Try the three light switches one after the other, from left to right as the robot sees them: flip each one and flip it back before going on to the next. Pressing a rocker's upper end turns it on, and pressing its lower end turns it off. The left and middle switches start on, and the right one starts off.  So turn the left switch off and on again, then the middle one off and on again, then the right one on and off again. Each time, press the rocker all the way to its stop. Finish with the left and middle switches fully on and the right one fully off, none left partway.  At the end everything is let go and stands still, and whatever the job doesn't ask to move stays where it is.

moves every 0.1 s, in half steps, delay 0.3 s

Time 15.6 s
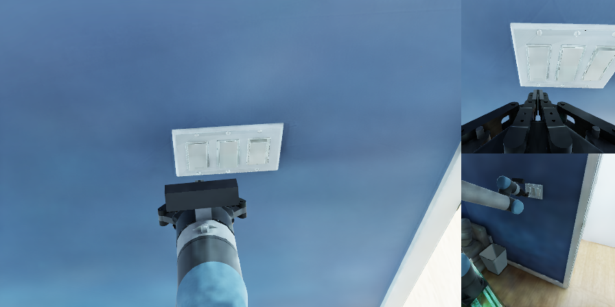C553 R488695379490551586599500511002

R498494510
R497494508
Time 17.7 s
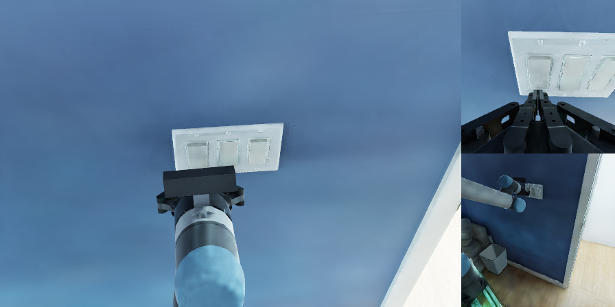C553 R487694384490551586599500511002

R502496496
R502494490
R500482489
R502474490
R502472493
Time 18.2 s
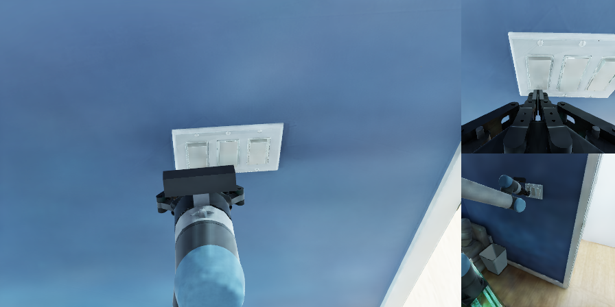C553 R487694384490551586599500511002

R503470494
R502468496
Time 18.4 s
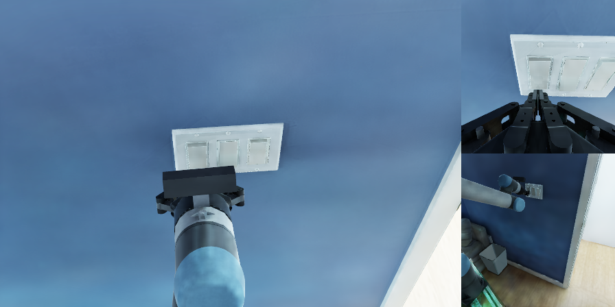C553 R487693383490551586599500511002

R501462499
R501470499
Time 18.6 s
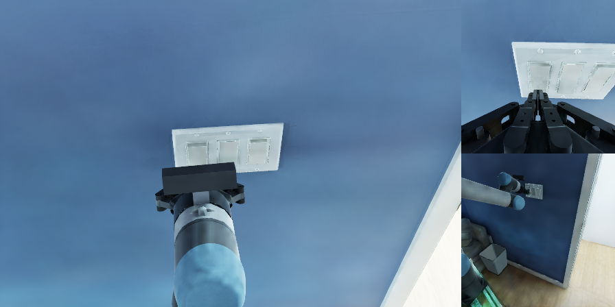C553 R487690382490551586599500511002

R501470501
R501470501
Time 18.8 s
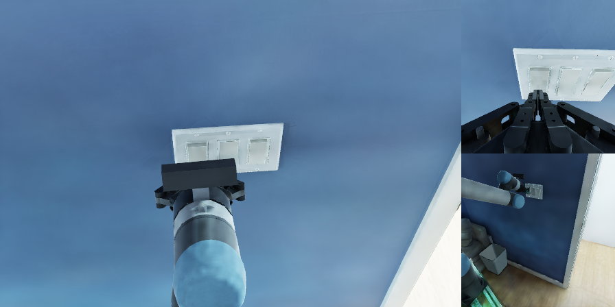C553 R487688382490551585599500511002

R501474504
R501484504
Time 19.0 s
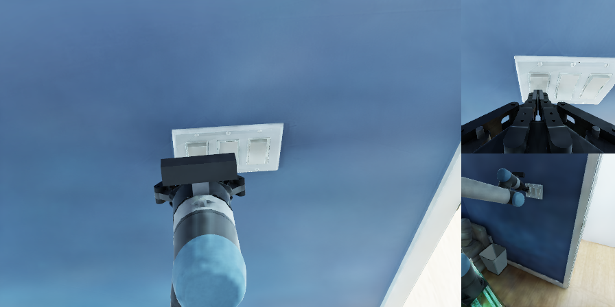C553 R487686382490551585599500511002

R501492504
R500494506
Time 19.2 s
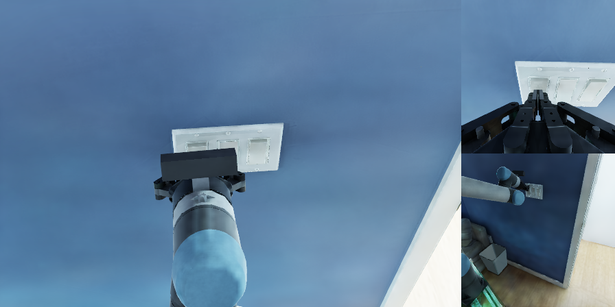C553 R487683383490551585599500511002

R500498503
R500498503
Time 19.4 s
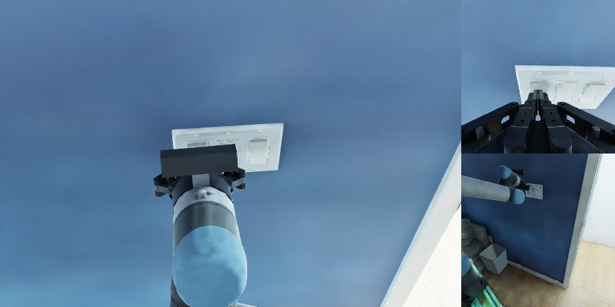C553 R487682383490551586599500511002

R499500501
hold
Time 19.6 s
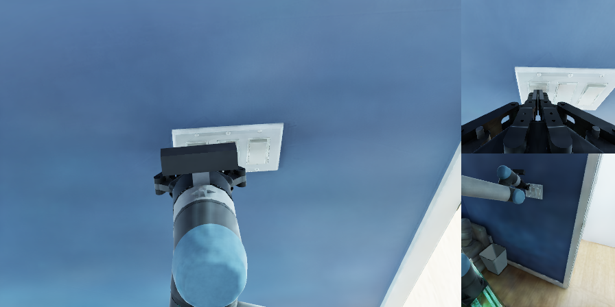C553 R487682384490551586599500511002

R499500501
hold
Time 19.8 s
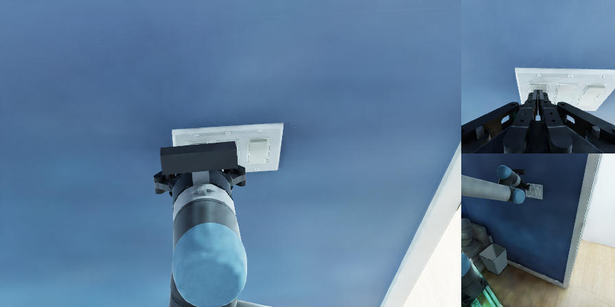C553 R487682384490551586599500511002

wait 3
R504504496
R507506490
R515514489
R517520492
R523524495
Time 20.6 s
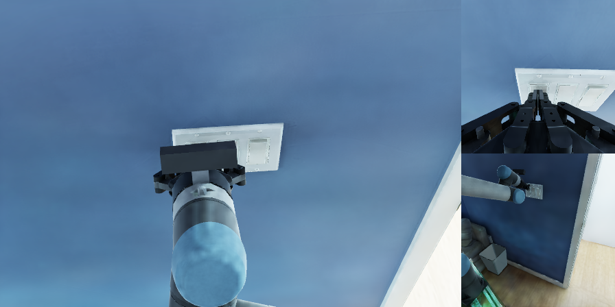C553 R487682384490551586599500511002

R519522496
R520522498
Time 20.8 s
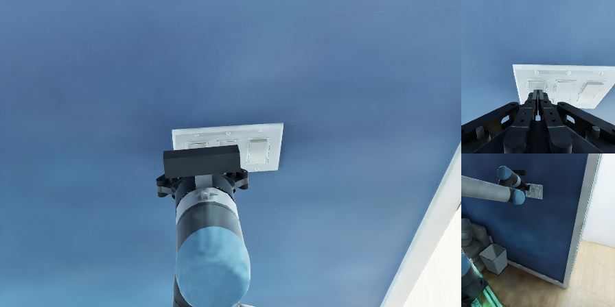C553 R489683383490551586599500511002

R518522499
R518522499
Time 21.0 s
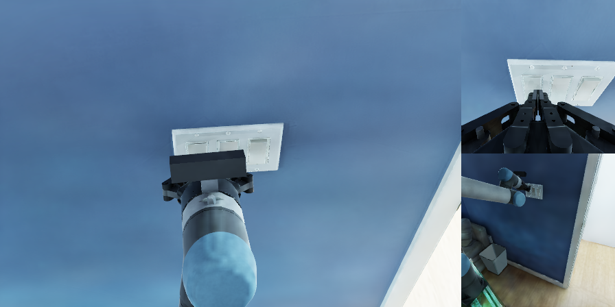C553 R490685383490550586599500511002

R516522499
R516520499
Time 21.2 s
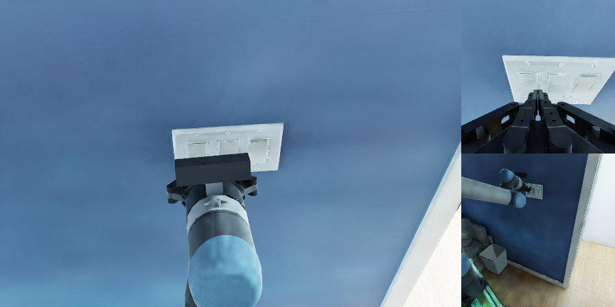C553 R492686383490550586599500511002

R514520500
R513516499
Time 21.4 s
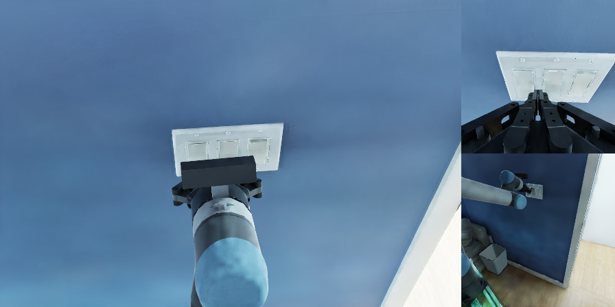C553 R493688383490550586599500511002

R510516499
R510514499
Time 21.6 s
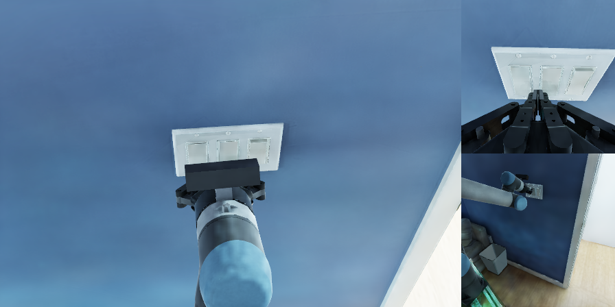C553 R494689383490550586599500511002

R510514502
R510514502
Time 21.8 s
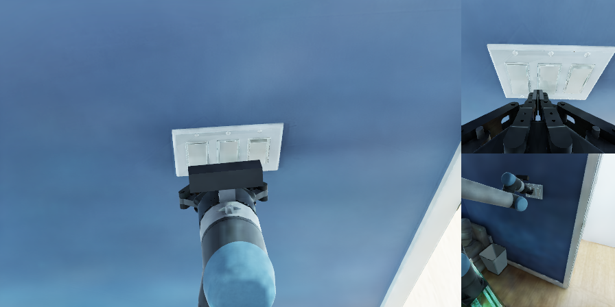C553 R495690383490550586599500511002

R508512500
R507512499
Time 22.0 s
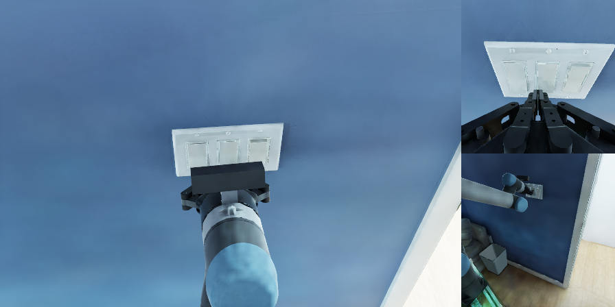C553 R496691383490550586599500511002

R507510499
R507512499
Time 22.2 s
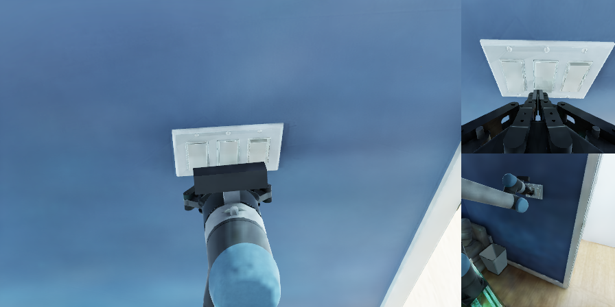C553 R497692383490550586599500511002

R506510500
R506510500
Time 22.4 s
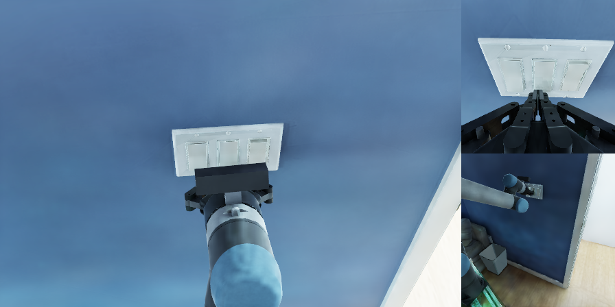C553 R497692384490550586599500511002

R506510500
R506506500
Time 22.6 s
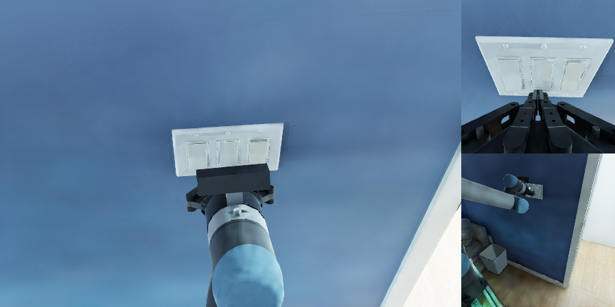C553 R497693384490550586599500511002

R504506502
R504506502
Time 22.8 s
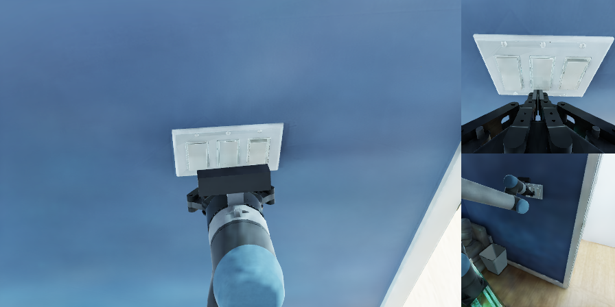C553 R498693384490550586599500511002

R506506503
R504504502
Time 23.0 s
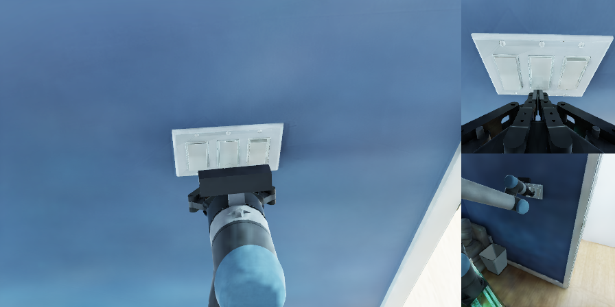C553 R498694384490550586599500511002

R503502503
R501500504
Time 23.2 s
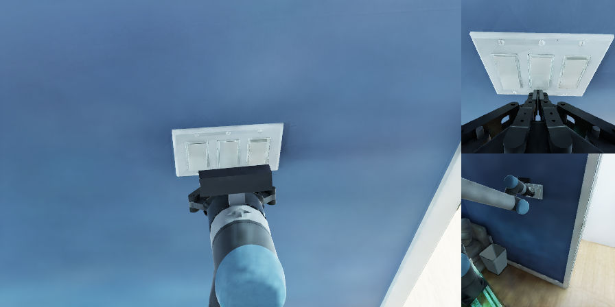C553 R498694384490551586599500511002

R501502504
R501502504
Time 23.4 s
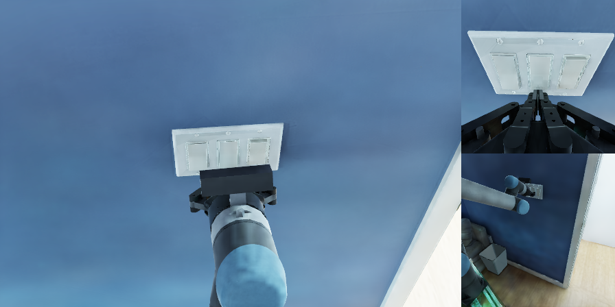C553 R498694384490551586599500511002

hold
R500500503
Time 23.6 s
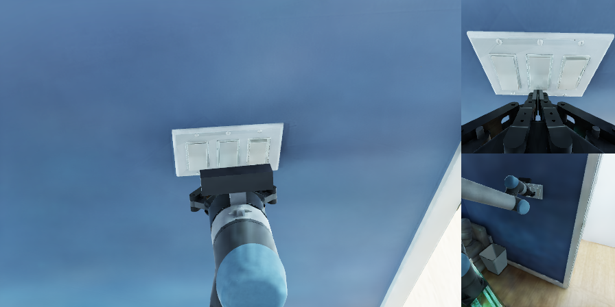C553 R498694385490551586599500511002

hold
hold
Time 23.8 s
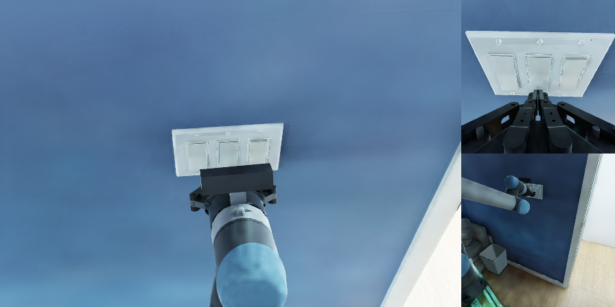C553 R499695385490551586599500511002

hold
hold
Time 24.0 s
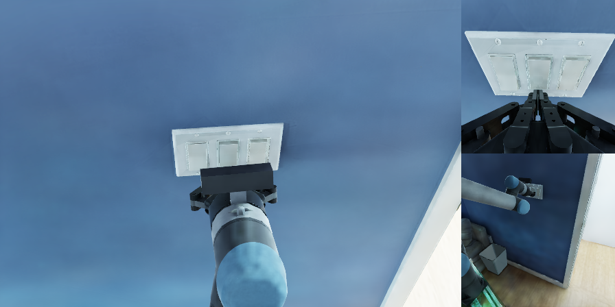C553 R499695385490551586599500511002

hold
R502496496
R502494490
R502482487
R502474490
R502472493
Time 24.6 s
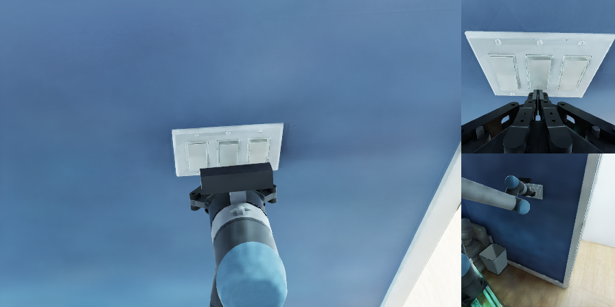C553 R499694385490551586599500511002

R503470494
R502468496
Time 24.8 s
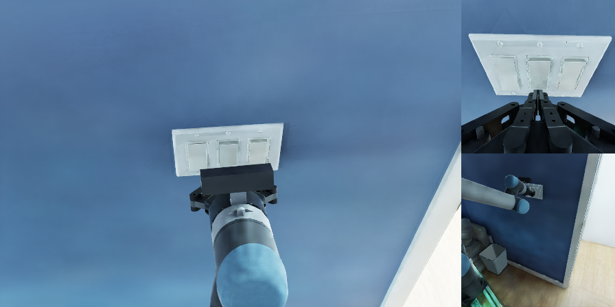C553 R499693384490551586599500511002

R503462497
R501470499
